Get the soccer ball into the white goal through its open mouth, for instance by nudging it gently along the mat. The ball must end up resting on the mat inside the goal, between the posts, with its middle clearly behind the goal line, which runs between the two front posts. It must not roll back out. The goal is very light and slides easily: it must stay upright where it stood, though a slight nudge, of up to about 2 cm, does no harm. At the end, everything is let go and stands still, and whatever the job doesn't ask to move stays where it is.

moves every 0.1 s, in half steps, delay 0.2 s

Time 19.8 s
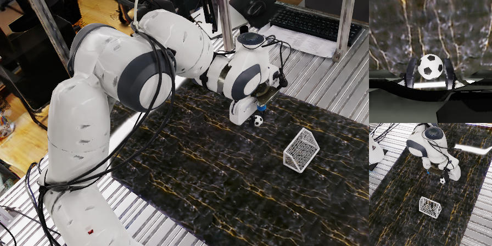C548 R513738449499600500571501570035e450605380

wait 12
R513502490489500489500
R525504477478498479500
R536506466469498467500
R539508463465500462500
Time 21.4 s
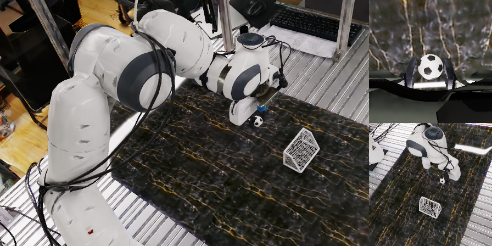C548 R514738448500600498570501571035e450605380

R537510463463500461500
R538512461462500459500
R542516461462500459500
R546516464464500459500
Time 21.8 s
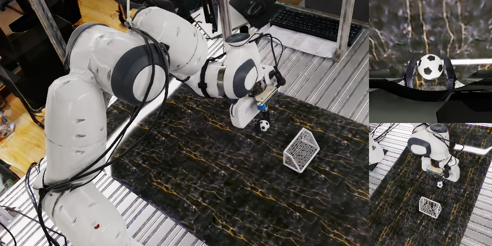C548 R519739442517597483569501573035e447605384

R551518466463500457500
R554516469463500457500
R555516471464500454500
R557516475464498454500
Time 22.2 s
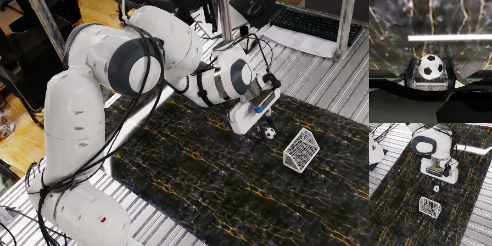C548 R523741435533588467568502574035e444608390

R559516476463498452500
R560514478463498452500
R564514476474498463500
R564512478487498473500
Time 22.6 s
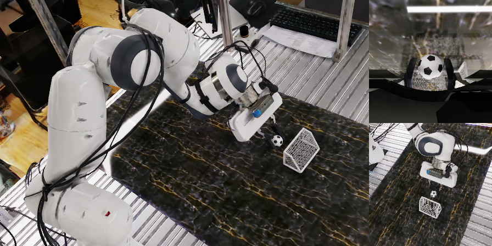C548 R528744429548574452567504574035e443613397

R557506485494498481500
R555500486498498484500
R549500493499496487500
R540500499502496488500
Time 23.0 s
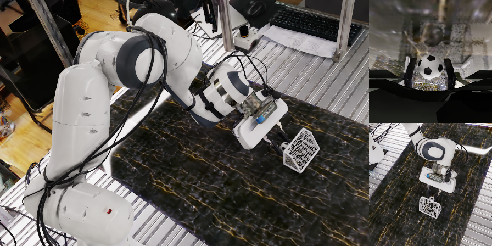C548 R534747424554565446568505573035e443618402

R533502502503496490500
R529502503503496490500
R526502506503496490500
R523502510503496490500
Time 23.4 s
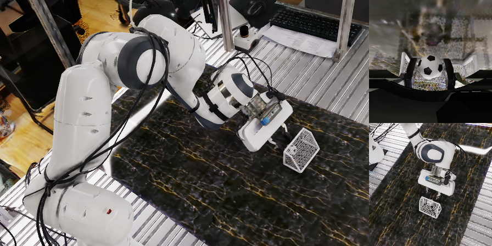C548 R537747422555564446568504573035e444619402

R522502511503496490500
R522502511503496490500
R522502511503498490500
R518502508501498493500
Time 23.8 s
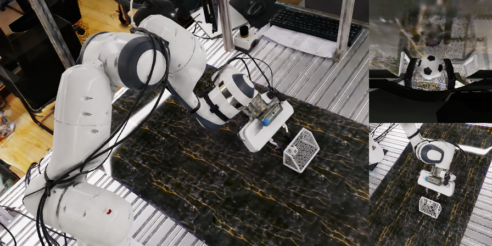C548 R537747422555564446568504574035e444619402

R516502502
R516502496
R516502491
R511500491
